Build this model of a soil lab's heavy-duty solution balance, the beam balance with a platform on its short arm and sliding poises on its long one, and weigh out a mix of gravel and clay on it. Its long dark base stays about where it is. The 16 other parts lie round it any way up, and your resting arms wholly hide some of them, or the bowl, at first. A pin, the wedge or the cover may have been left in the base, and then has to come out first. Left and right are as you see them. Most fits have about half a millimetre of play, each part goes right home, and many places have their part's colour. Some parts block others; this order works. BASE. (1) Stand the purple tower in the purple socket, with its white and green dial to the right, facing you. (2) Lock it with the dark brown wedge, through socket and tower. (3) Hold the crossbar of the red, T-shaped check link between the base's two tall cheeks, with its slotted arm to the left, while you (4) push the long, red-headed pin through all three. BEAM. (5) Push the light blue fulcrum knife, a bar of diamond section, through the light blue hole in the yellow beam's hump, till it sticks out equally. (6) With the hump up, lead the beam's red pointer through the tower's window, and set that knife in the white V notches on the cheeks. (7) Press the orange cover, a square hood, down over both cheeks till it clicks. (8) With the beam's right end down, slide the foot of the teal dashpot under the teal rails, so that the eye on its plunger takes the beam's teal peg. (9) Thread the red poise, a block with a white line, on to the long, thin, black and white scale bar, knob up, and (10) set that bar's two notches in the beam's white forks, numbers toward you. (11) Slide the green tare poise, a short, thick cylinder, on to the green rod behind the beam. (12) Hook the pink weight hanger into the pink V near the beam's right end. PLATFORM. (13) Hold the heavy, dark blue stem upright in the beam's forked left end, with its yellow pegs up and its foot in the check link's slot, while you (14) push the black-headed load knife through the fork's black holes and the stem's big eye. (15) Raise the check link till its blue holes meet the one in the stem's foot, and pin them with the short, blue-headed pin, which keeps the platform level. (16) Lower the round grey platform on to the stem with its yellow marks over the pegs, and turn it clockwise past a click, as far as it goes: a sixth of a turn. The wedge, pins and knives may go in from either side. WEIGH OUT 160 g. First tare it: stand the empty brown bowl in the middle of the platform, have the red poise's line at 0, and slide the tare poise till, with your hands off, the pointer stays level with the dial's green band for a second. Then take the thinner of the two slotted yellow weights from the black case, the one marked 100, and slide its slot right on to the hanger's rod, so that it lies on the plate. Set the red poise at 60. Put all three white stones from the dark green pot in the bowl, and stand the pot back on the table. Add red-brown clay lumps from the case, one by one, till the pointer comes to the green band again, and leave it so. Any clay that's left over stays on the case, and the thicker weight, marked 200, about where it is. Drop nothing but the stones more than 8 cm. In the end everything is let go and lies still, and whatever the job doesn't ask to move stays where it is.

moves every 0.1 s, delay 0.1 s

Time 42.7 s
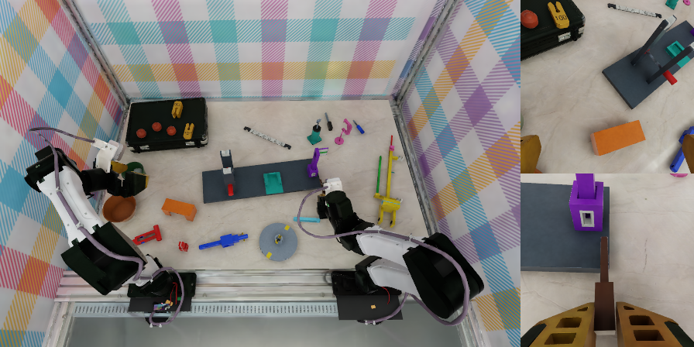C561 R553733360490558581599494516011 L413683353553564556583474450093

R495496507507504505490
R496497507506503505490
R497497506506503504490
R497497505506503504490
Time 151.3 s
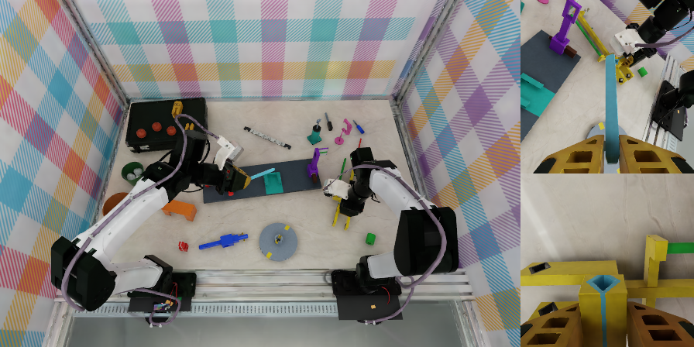C561 R568731347488599504534500594024 L492682347585550516543450424008

R500507501
R500510500
R500512498
R500512496
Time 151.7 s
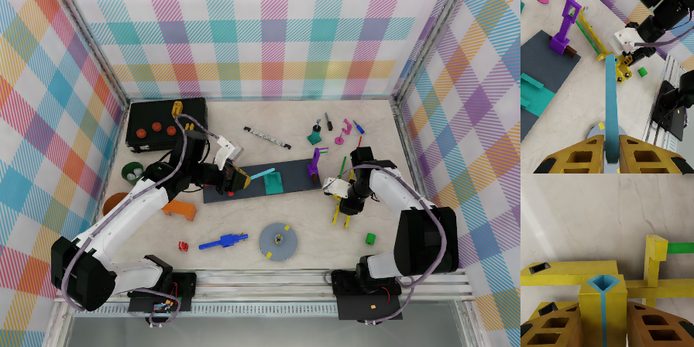C561 R568731348488599506534498594024 L492682347585550516543450424008

R500512494497500500490
R500512492496500500490
R500512491496500500490
R501511491496500500490
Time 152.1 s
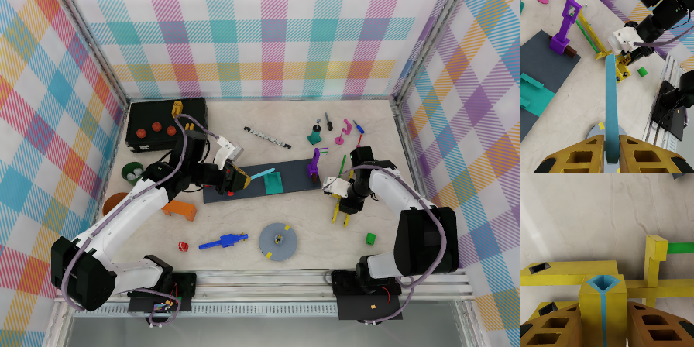C561 R568732349488599508534497594024 L492682347585550516543450424008

R500508493496500500490
R500504497
hold
hold
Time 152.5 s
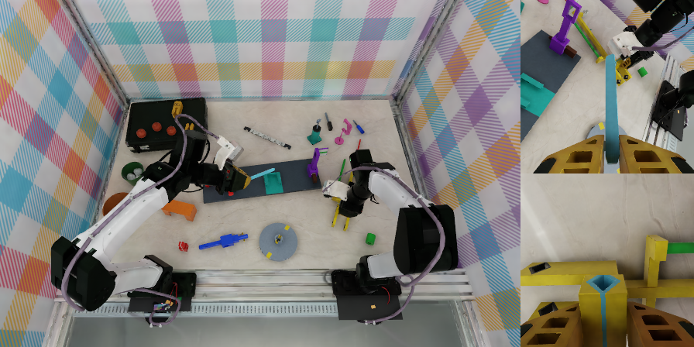C561 R568734347488599505534500594024 L492682347585550516543450424008

hold
R500501500500500500522
R500501500500500500522
R501494499500500500519
R502486497
R503471496
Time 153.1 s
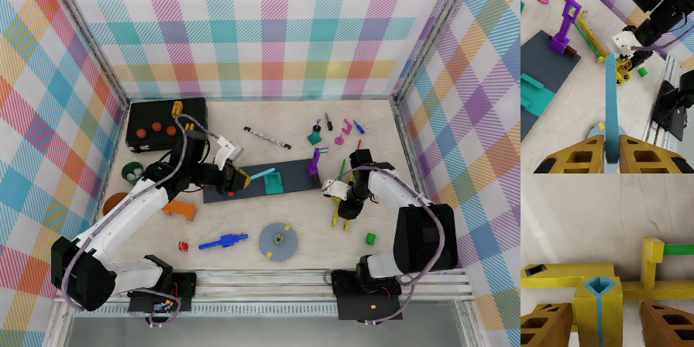C561 R568734348488599505534499594045 L492682347585550516543450424008

R505456495
R505460495
R504473491
R502488486496499500500
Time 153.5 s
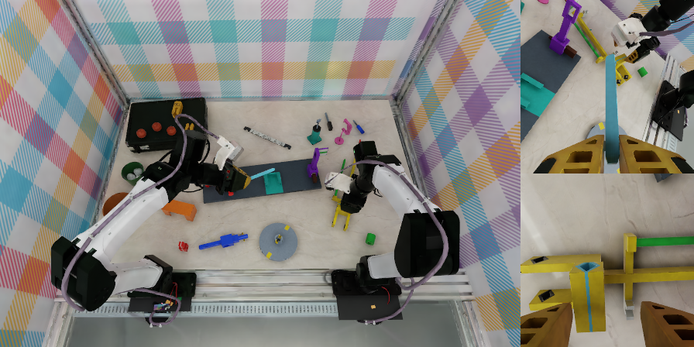C561 R569726350488599508534496594045 L492682347585550516543450424008

R502492488496499500500
R502492491
R502492493
R501492495
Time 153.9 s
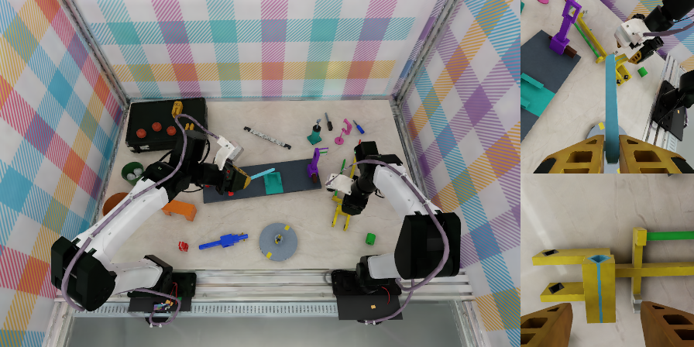C561 R569725348488599505534500594045 L492682347585550516543450424008

R500493498
R500495500
R500498500
hold
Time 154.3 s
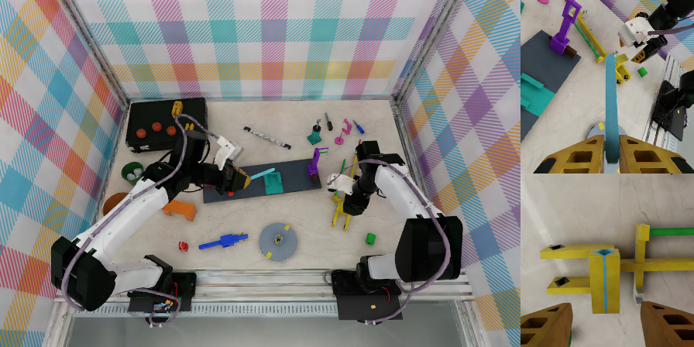C561 R570723347488599504533500594045 L492682347585550516543450424008

hold
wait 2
R502500500502500506500
R504499499504500512500
R506500498507500518500
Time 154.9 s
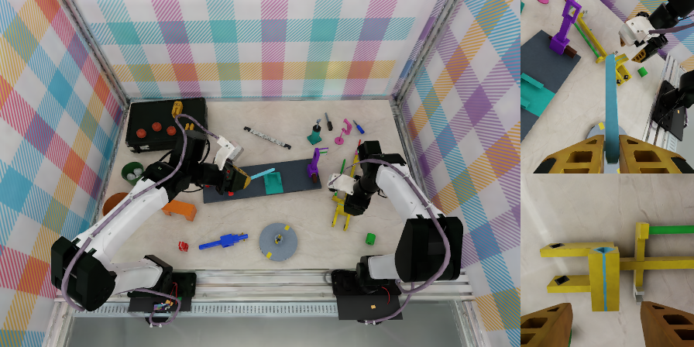C561 R571722347485599506535499594045 L492682347585550516543450424008

R503502495508497523500
R500505494508495525500
R497505496510494527500
R496503497511493528500
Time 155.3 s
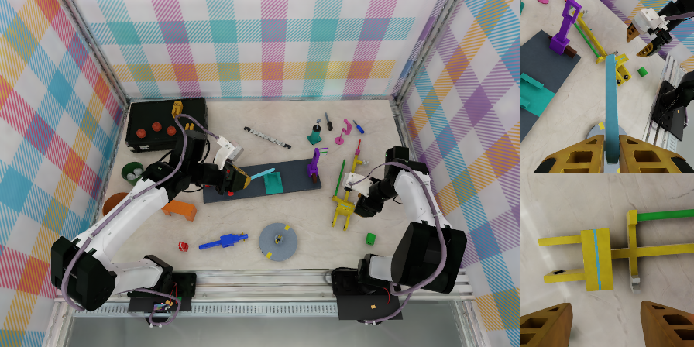C561 R577721346466593514539500592045 L492682347585550516543450424008

R495503496511493528500
R493505496511493529500
R490507493509493530500
R484508493506494524500
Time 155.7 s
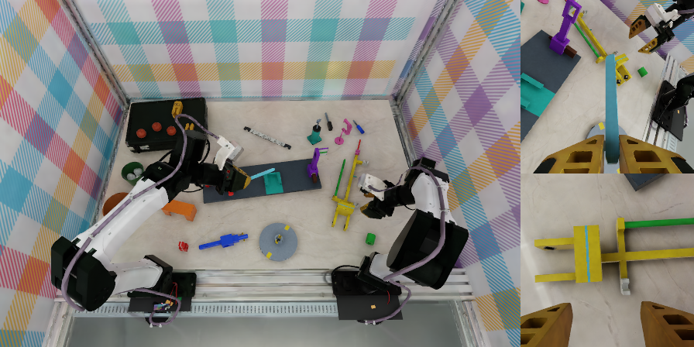C561 R580721346448582524538497593045 L492682347585550516543450424008

R479508494503495517500
R477507495501496511500
R479509496500497509500
R481510498499498507500
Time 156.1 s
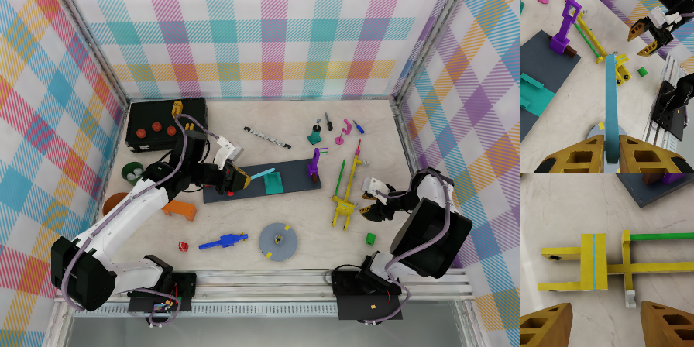C561 R578722346438574525535497594045 L492682347585550516543450424008

R484510499499499506500
R487508499499499506500
R489507499499500506500
R490507498498501506500
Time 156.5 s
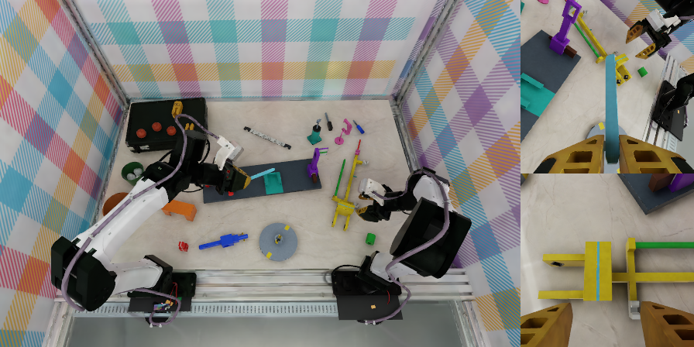C561 R576723346437573525533497594045 L492682347585550516543450424008

R490507498498501506500
R490507497498501506500
R492506498498500505500
R495504499498500503500
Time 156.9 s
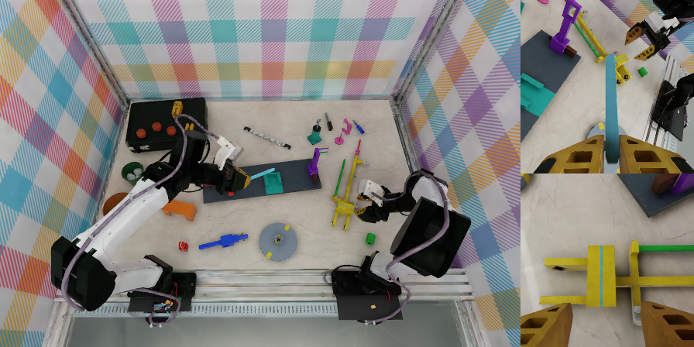C561 R575724345434571525533498594045 L492682347585550516543450424008

R497501500
R499500500
R500500499
hold
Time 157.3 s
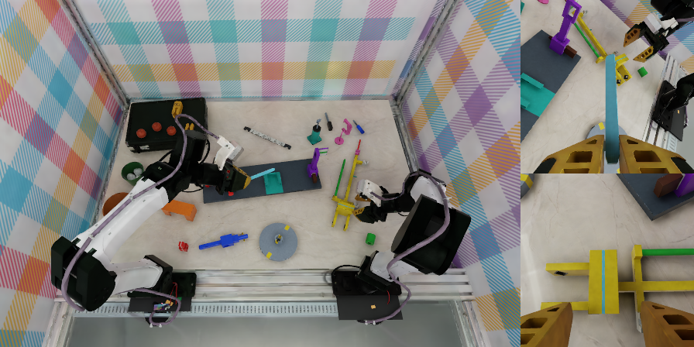C561 R574725346433570524533500594045 L492682347585550516543450424008

hold
R499502499
R498503500
R496505501
R496506502
R496506503
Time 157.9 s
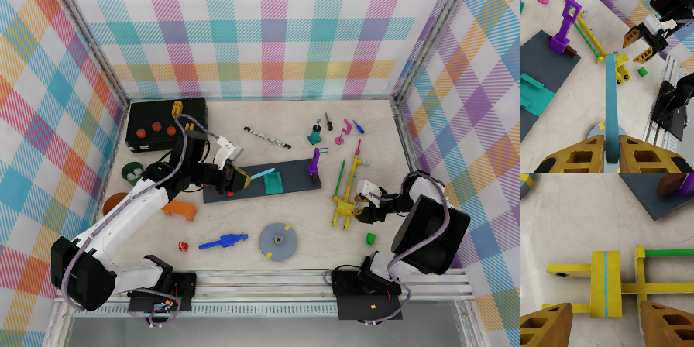C561 R573726345433570523533500594045 L492682347585550516543450424008

R496506503
R496506504
R496506504
R496506504
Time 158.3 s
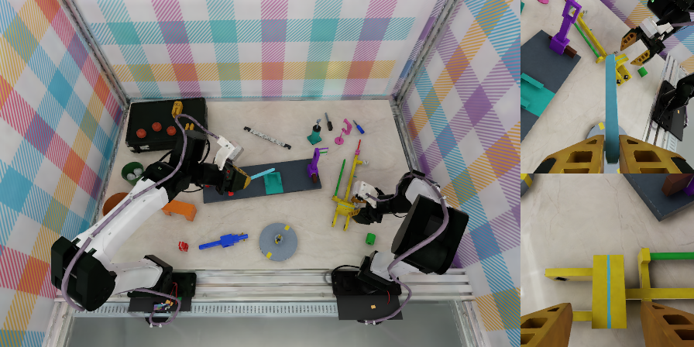C561 R571728345433570523533501594045 L492682347585550516543450424008

R496506504
R496506504
R496505505
R497505505
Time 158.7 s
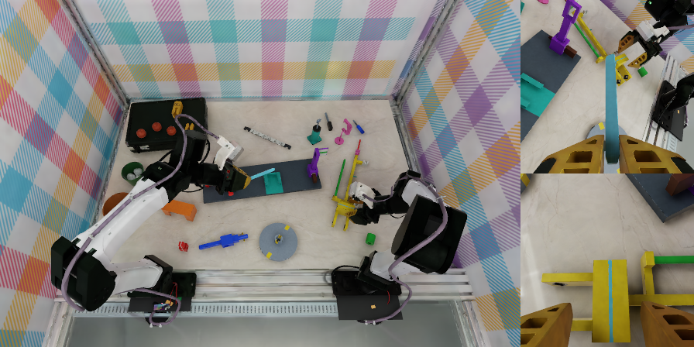C561 R569730346433571523533501594045 L492682347585550516543450424008

R497505505
R496506505
R496506505
R496506506
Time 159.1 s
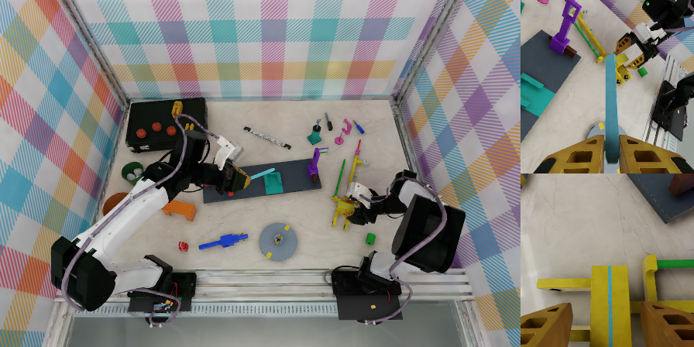C561 R568731346433571523533501594045 L492682347585550516543450424008

R496506506
R498504505
R499502504
R501500504
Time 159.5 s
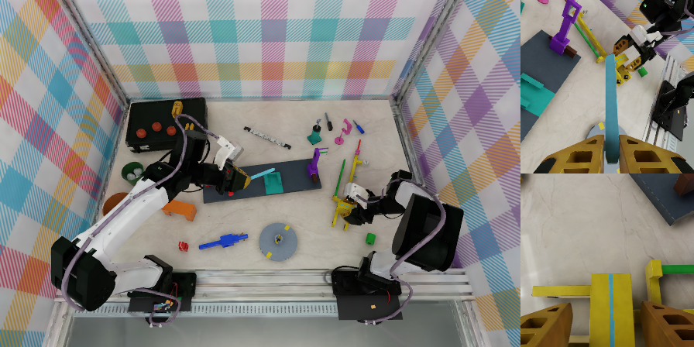C561 R566733347433571523533501594045 L492682347585550516543450424008

R501500503
R501500503
R500500503
R500500502
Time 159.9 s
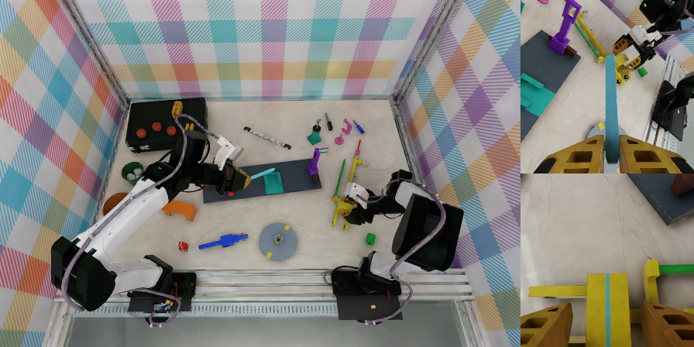C561 R566733347433571523533501594045 L492682347585550516543450424008

hold
hold
hold
hold
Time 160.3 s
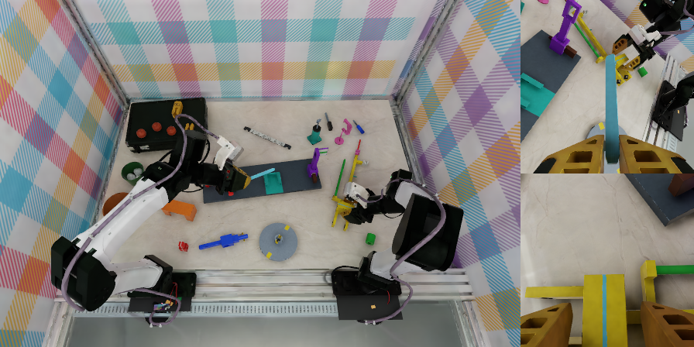C561 R566733348433571524533500594045 L492682347585550516543450424008

R500500500501500500460
R500500500501500500460
R500500500500500500476
R500500500500500500476
